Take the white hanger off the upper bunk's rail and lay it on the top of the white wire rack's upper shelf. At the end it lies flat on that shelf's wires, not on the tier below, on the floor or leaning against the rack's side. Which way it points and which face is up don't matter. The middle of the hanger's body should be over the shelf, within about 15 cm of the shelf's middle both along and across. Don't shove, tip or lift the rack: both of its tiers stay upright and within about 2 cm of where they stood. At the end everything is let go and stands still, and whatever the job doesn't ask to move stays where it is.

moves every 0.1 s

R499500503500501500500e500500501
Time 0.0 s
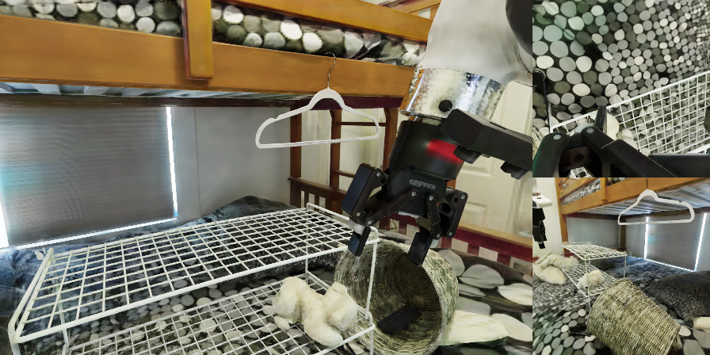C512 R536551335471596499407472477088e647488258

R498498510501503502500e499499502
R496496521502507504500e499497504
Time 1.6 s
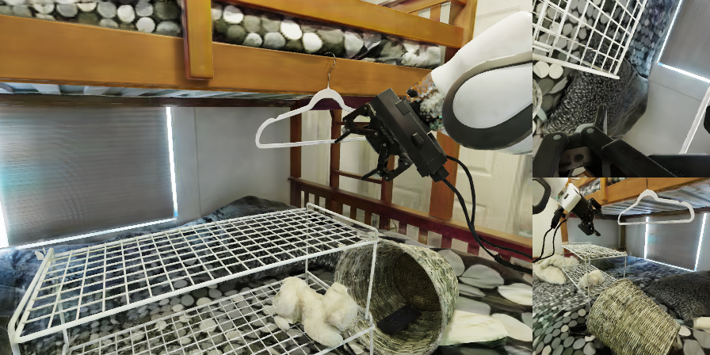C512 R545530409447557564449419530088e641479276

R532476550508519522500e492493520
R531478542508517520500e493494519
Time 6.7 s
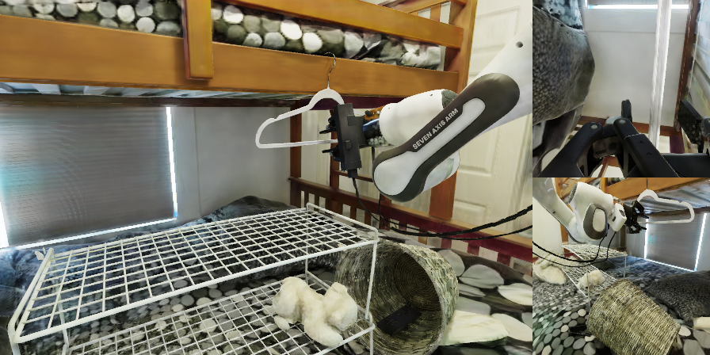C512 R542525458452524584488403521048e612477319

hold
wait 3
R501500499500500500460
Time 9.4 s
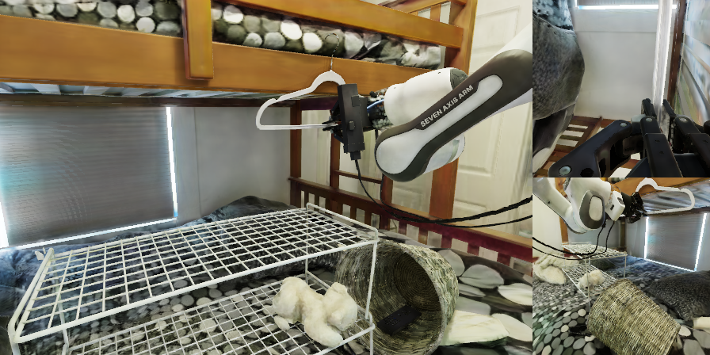C512 R543513456451522585490402520011e618475313

R520489469498500497490
R523500461497499497490
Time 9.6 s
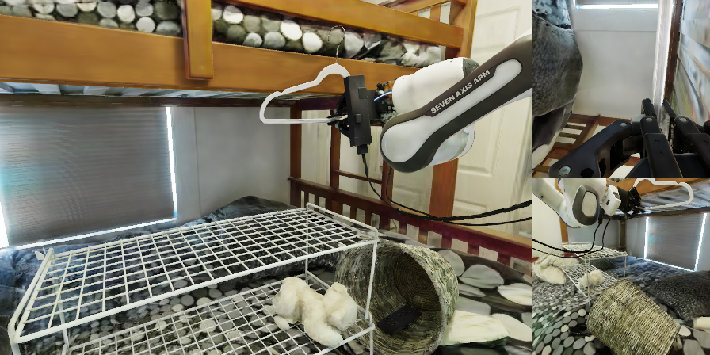C512 R546511452452522585490402520011e622474309

R525505457496499497490
R524507460496499497490
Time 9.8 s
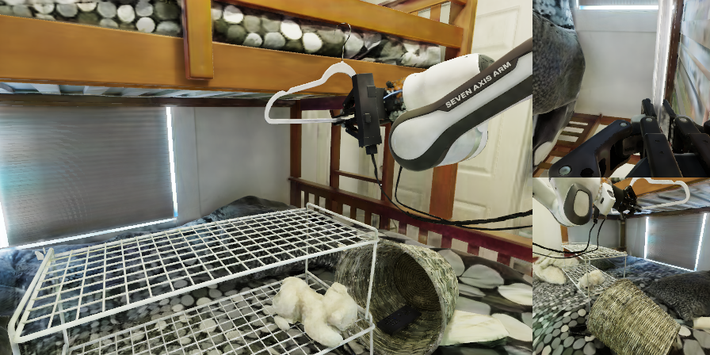C512 R548511447451523584489403520011e626474304

R523507456495499496490
R522508453494499496490
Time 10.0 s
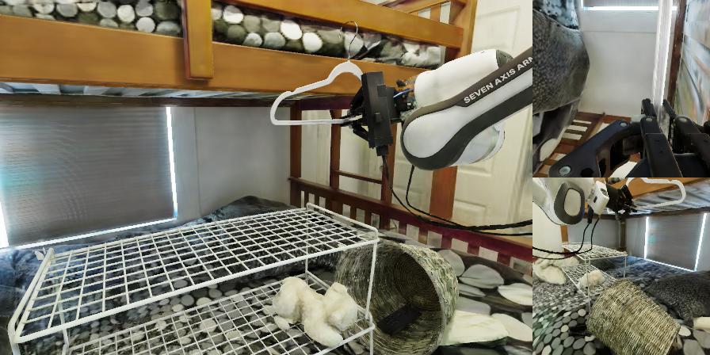C512 R551511441451525584488403522011e629474299

R520508455494500496490
R515511452492500495490
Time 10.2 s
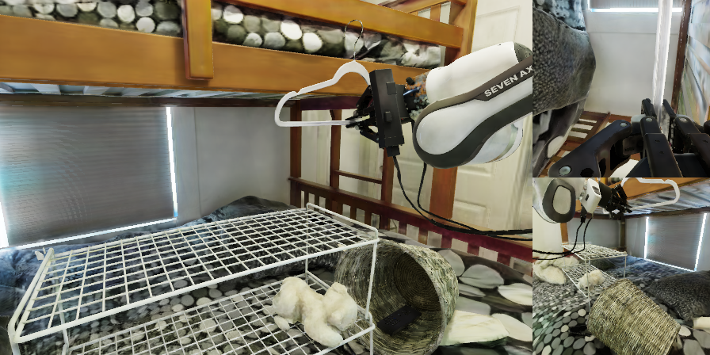C512 R553512435452528583487404524011e632474292

R512515450490500493490
R509516451489500493490
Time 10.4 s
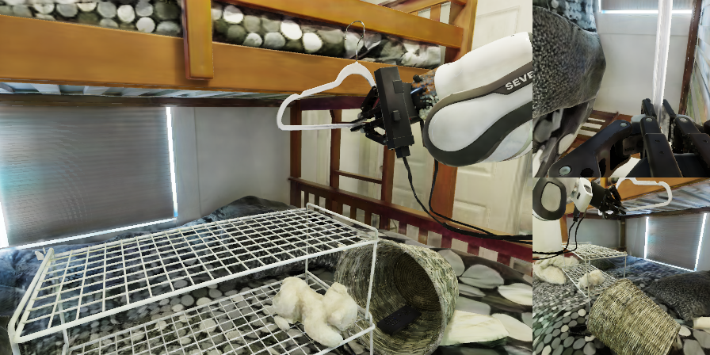C512 R553514428452533582484406528011e634475284

R504517451488500492490
R501519451486500492490
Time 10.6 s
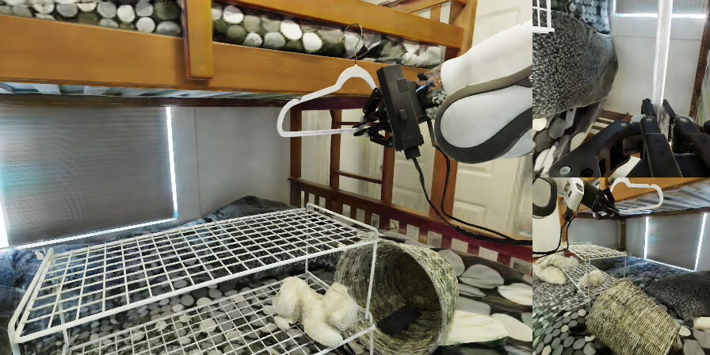C512 R553517422453539579479408533011e634477277

R498520452485501492490
R496520453484502493490
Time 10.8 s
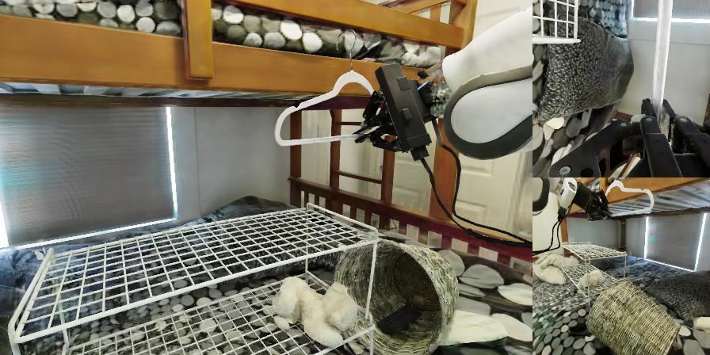C512 R551520414455547576474412540011e635479270

R495520453484502493490
R494520455484502493490
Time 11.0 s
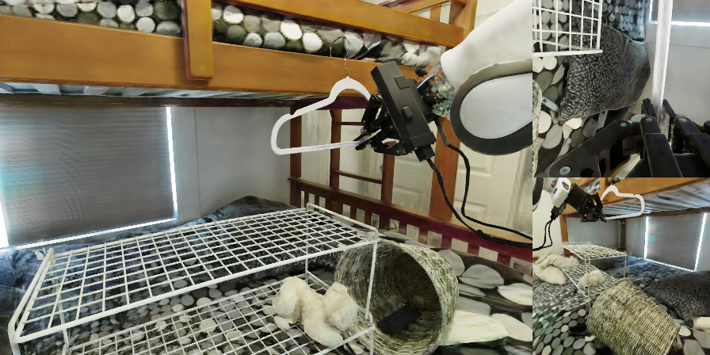C512 R550523407457555572470416546011e635481265

R491520457483502492490
R488519458482503492490
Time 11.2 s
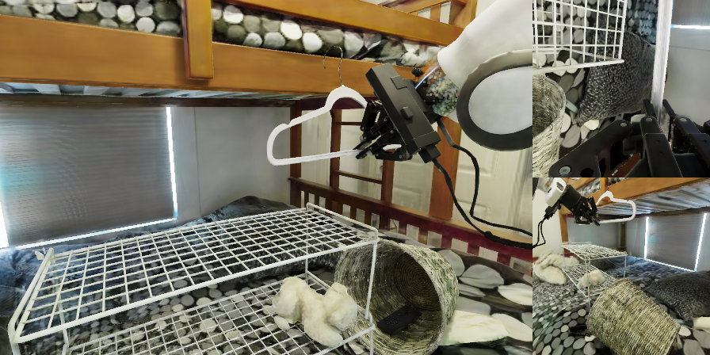C512 R548527401460562567466422552011e636483261

R486515464484503493490
R480512468483503493490
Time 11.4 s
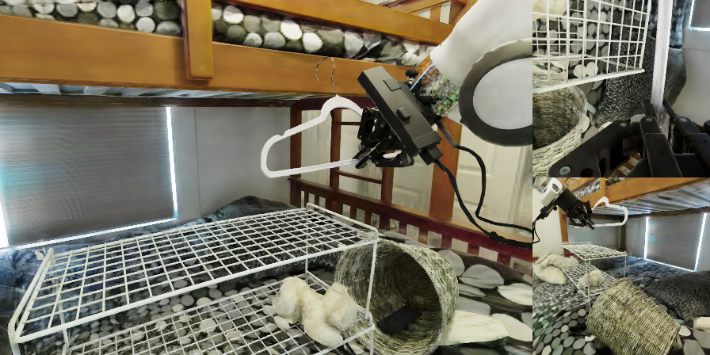C512 R546530394464569563463428558011e636484259

R475512471482503493490
R475510477483503494490
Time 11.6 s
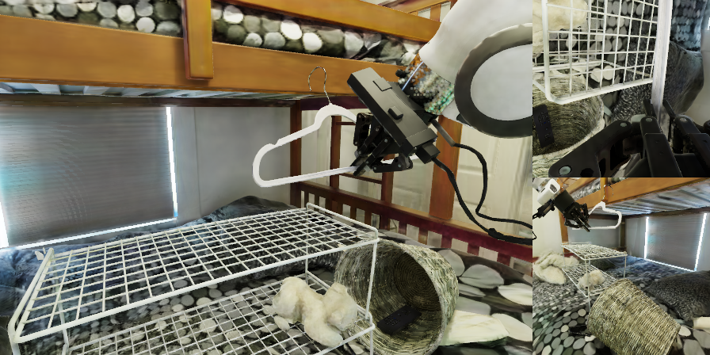C512 R543533389468575558460434564011e635484259

R469510479482503494490
R464512480481502493490
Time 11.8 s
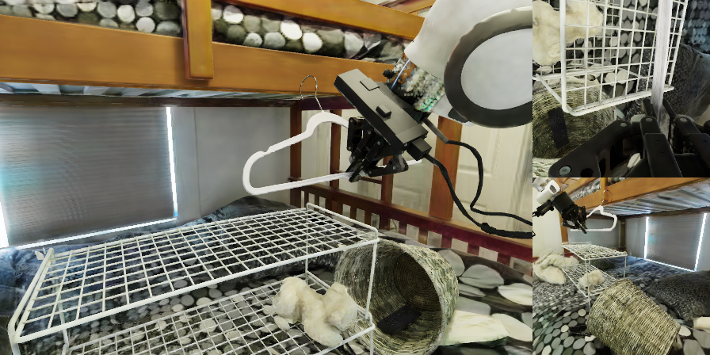C512 R540535385471580552458440569011e633483260

R465510484482502494490
R460510485481502493490
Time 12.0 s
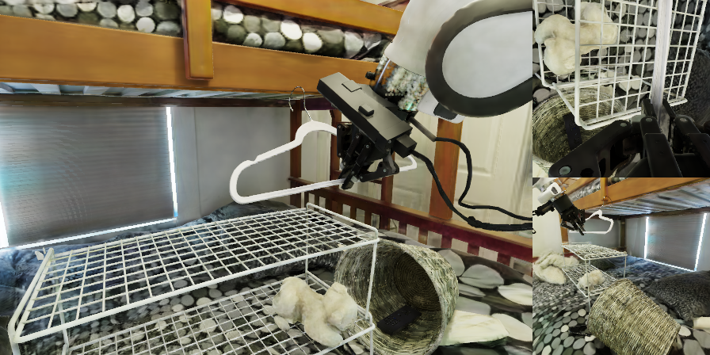C512 R535538382475585546456447573011e631481264

R457510485480503493490
R459508488482503493490
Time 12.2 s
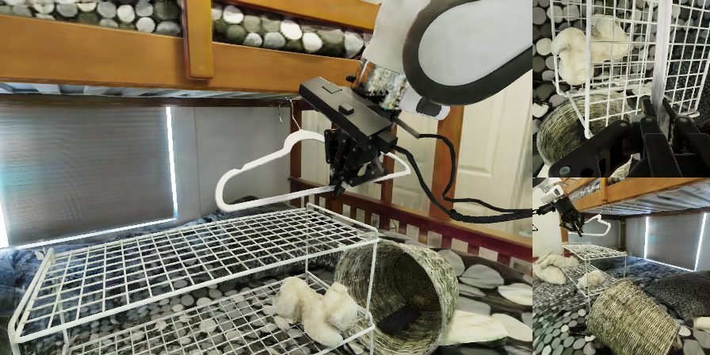C512 R530540379479589539455455577011e628479268

R456509490481503493490
R455509491480503492490
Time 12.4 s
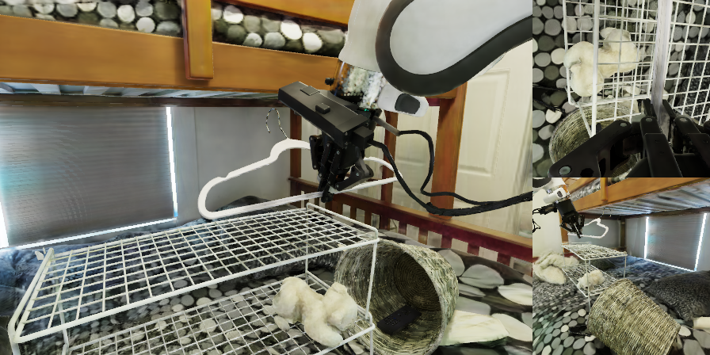C512 R525542376483593532454463581011e624477274

R458508493482503493490
R455508495481503492490
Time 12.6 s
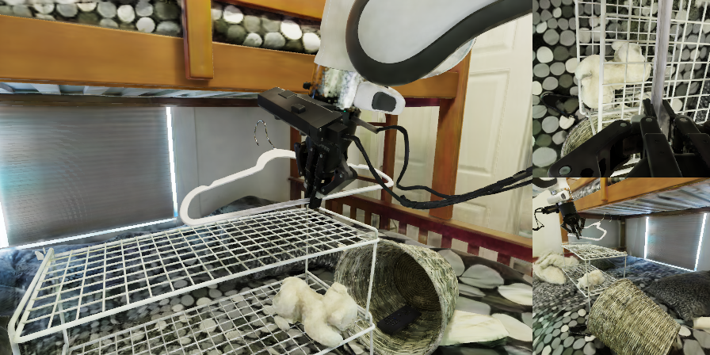C512 R519544374486596524453472584011e619475281

R453508495481503491490
R456507497483503491490
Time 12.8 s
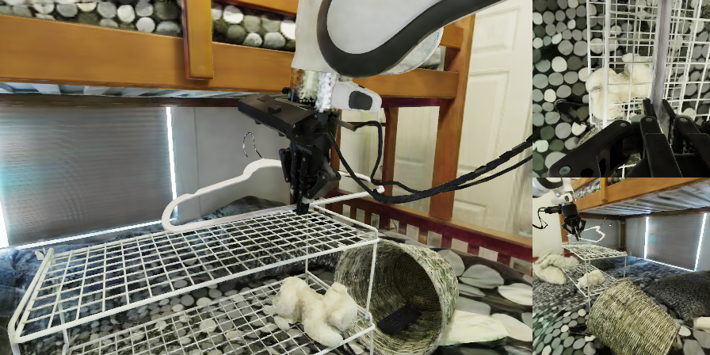C512 R513546371490598516452481586011e615474289

R454507499483503491490
R453508501482504490490
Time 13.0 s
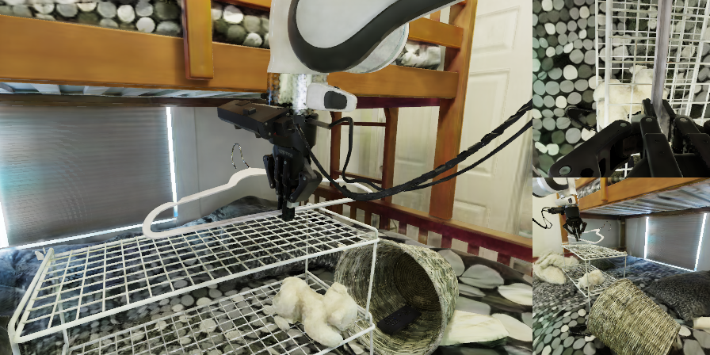C512 R507548370494599509452489587011e610474297

R455507501483504491490
R454507503483503491490
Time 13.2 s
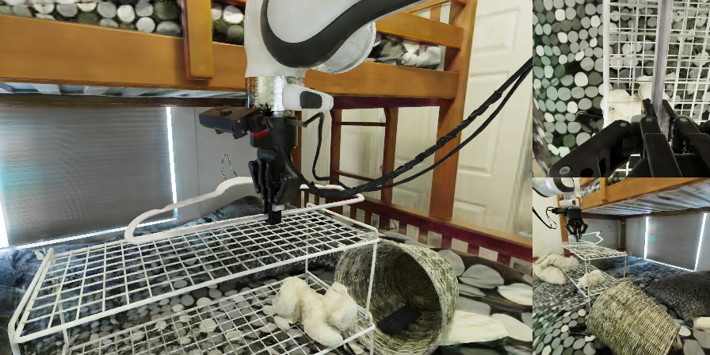C512 R502549369498600501453498588011e605476307

R457507503485503492490
R460506503487503492490
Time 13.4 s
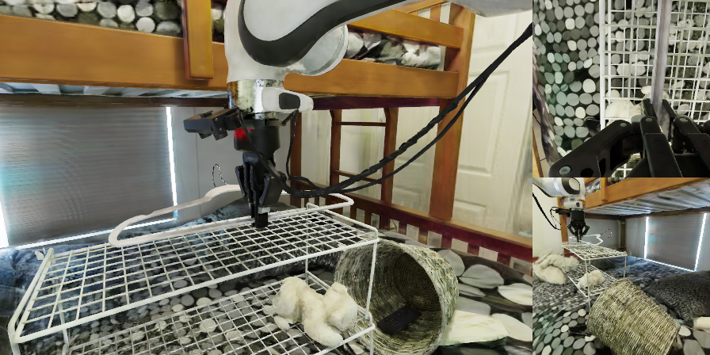C512 R496551369501600494453506588011e600478315

R465505502489503493490
R472503502491503494490
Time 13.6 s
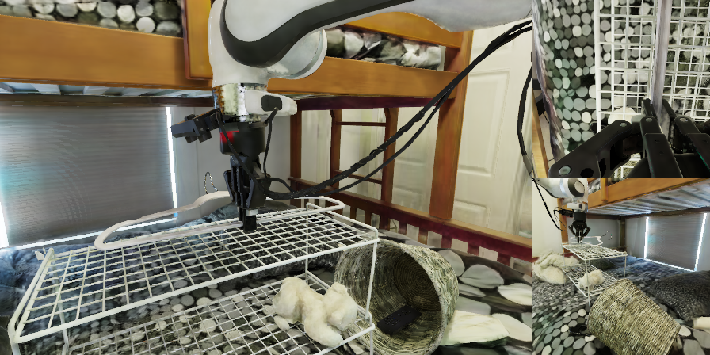C512 R492552368503599488454512588011e596482322

R477502503493502494490
R482501503494502495490
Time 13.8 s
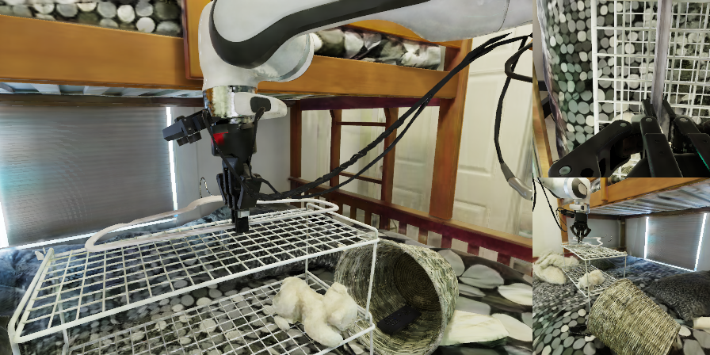C512 R489552368505599485454516587011e592484326

R484501503495502495490
R485501503496502495490
